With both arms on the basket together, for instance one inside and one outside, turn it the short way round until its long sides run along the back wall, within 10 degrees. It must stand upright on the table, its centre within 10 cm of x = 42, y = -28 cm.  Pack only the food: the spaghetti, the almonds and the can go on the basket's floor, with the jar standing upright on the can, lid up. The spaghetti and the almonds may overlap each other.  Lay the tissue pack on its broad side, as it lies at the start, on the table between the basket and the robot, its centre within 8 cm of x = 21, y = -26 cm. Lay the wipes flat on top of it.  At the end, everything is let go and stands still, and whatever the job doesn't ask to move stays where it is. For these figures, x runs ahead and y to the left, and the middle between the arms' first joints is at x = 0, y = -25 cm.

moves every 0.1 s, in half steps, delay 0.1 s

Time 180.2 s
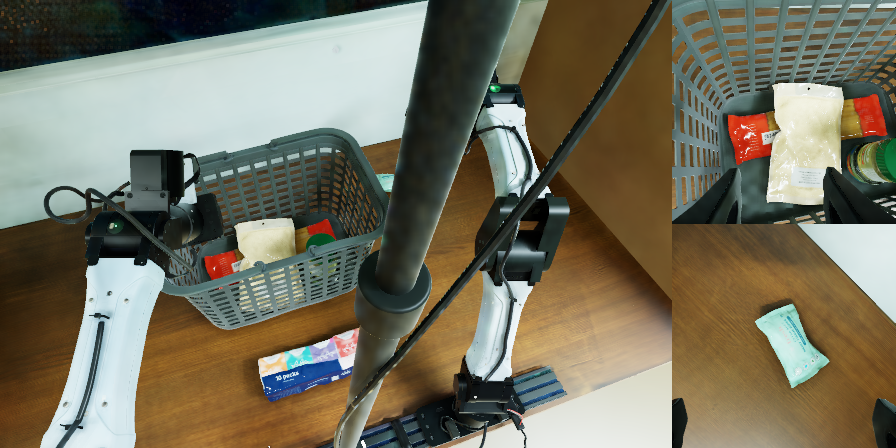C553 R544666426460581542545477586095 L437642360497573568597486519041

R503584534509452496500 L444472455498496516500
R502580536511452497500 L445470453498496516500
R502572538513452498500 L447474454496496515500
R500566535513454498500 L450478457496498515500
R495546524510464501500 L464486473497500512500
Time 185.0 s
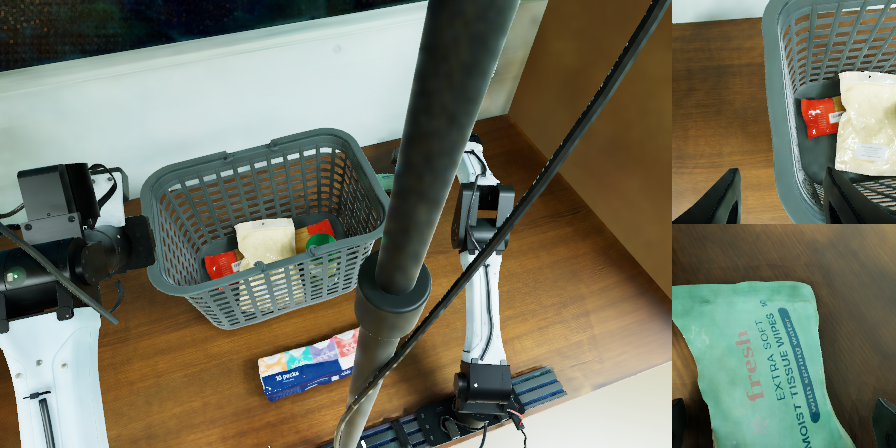C553 R538717448440575528524483596095 L419630341483572567597500524041

R479520492494500500500
R480520490492500500500
R480520490492500500500
R479520492494500500500
R483518493
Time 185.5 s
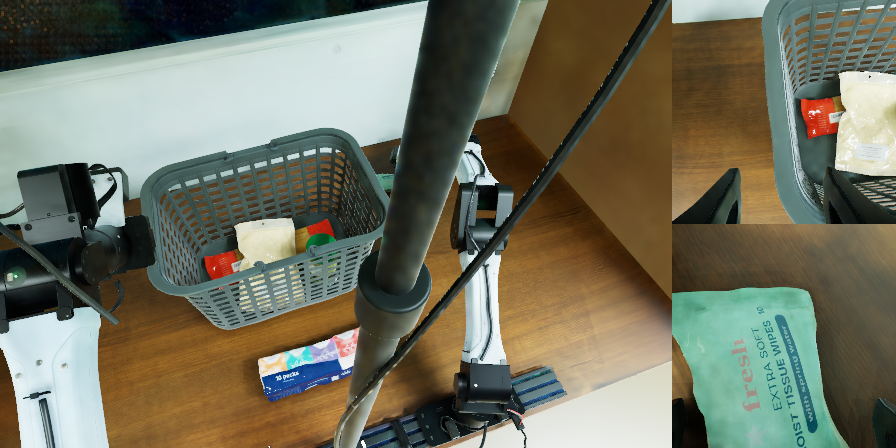C553 R537717448440575528524484596095 L419630341483572567597500524041

R490518493
R498518493
R502516494
R504516495
R504516493
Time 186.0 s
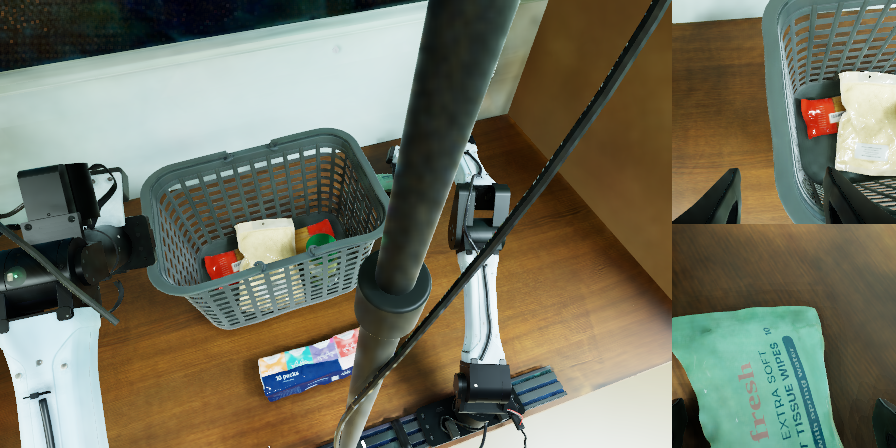C553 R535718448439574527524485596095 L419630341483572567597500524041

R505516495
R506516493
R505514495497500495500
R506516493497500495500
R505514495
R505514495
R505514495
R505514495497500495495
R505514495497500495495
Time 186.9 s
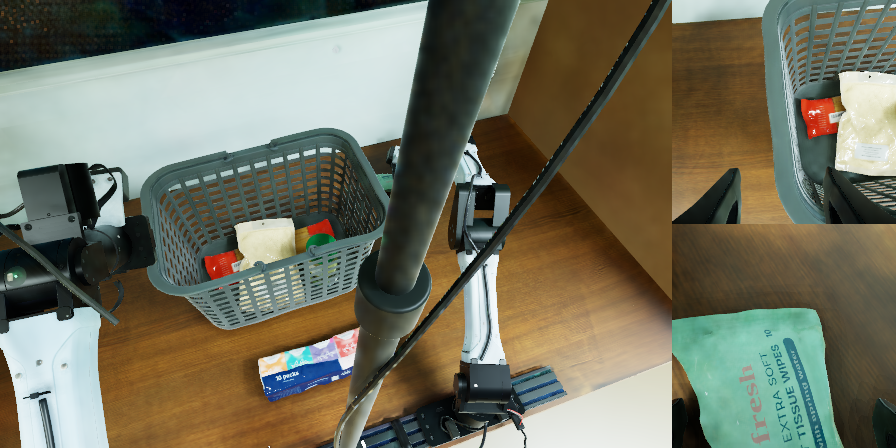C553 R535718448438574527524485596093 L419630341483572567597500524041

R505514495497500495494
R507514498498500493494
R506512500500500494494
R508512502500500494494
R508510502500500494494
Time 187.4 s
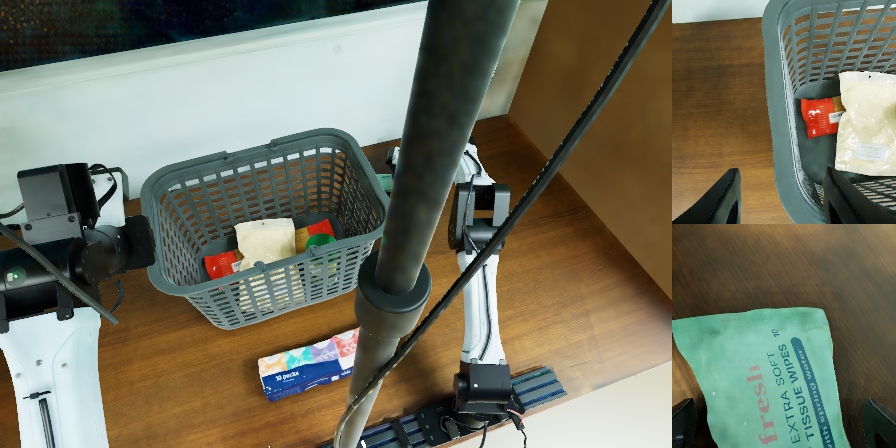C553 R534718447438574526524487596083 L419630341483572567597500524041

R508510502502500494494
R509510505502500494494
R509510505502500494494
R509508505502502494494
R509508505502502494494
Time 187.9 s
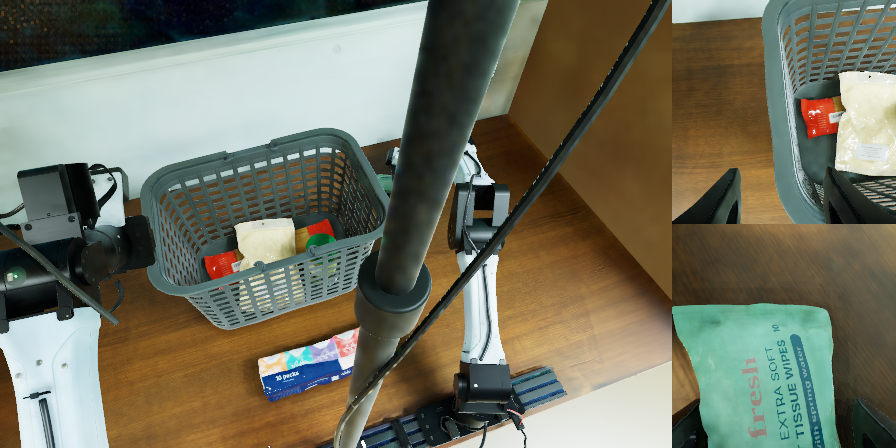C553 R534718446438574525524487596072 L419630341483572567597500524041

R509508505501502496494
R507508504501502496494
R509508505501502496494
R509508505501502496494
R508508502501502496494
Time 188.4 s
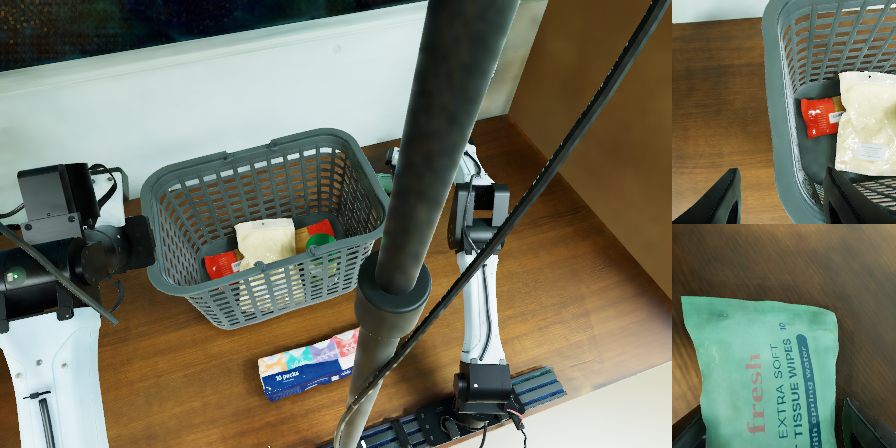C553 R534718447438574526524487596062 L419630341483572567597500524041

R508506502501500496494
R508508500499500496494
R508508500499502498495
R508506500499502498495
R508508500499502498507
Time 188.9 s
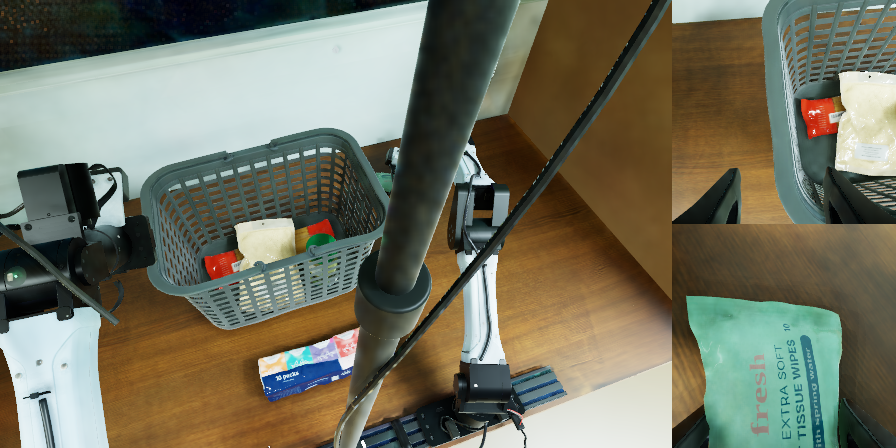C553 R534718447438574526524486596060 L419630341483572567597500524041

R508508500
R508508500
R508508500
R508508500
R508508500
R508508500
R508508500
R508508500
R508508500
R508508500
R508508500
R508508500
R512486489499500498500
R517464476
R526428453503498497500
R532388438507496498500
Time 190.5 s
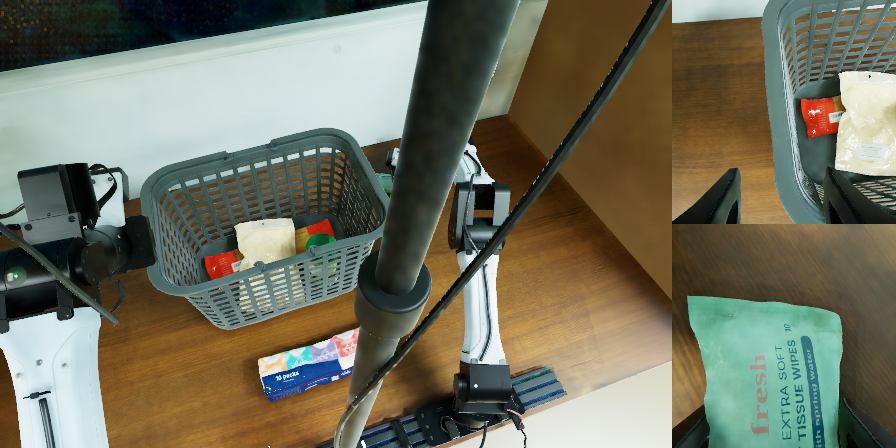C553 R535719443440576524523488597060 L419630341483572567597500524041

R534364418515494500500
R527366449519496505500
R522344446528494510500
R508360471530496513500
R504374455523494513500
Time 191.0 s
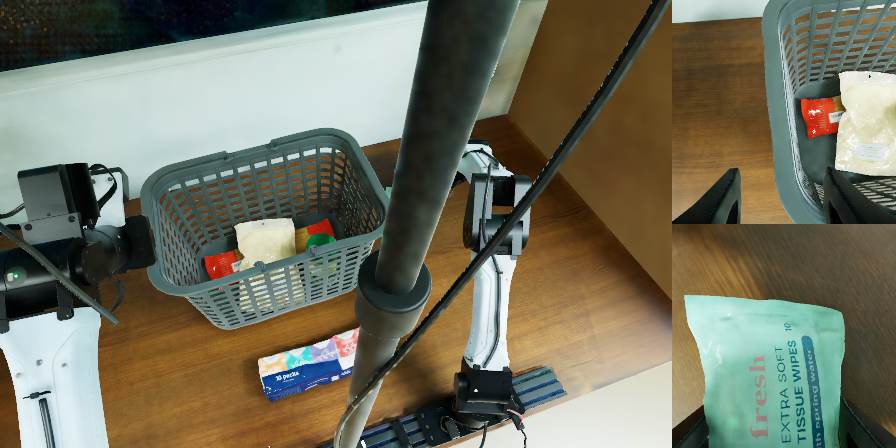C553 R541711427444581520519490598060 L419630341483572567597500524041

R502386449523494515500
R503392430520494516500
R502394451522496517500
R501390454522496517500
R497396445520494518500
